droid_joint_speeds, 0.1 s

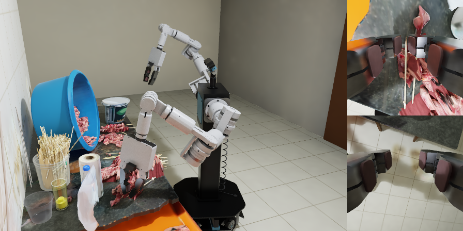R joints 63 48 141 66 -57 96 -17, 446 -468 1038, 34 5 -94, 49 -86 13, 68. L joints -24 28 -10 -69 -86 111 -64, 517 762 808, 22 2 -98, 81 -56 17, 24. Torso joints 20. Base. Head 0 30. Camera 383 1985 1640, -6 -94 -34, -100 6 0

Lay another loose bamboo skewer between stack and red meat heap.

[0.00, 0.00, 0.00, 0.00, 0.00, 0.00, 0.00, 0.28, 0.02, 0.00, 0.00, 0.00, 0.00, -0.02, 0.00, 0.76, 0.000, 0.000, 0.000, 0.00, 0.00, 0.00]
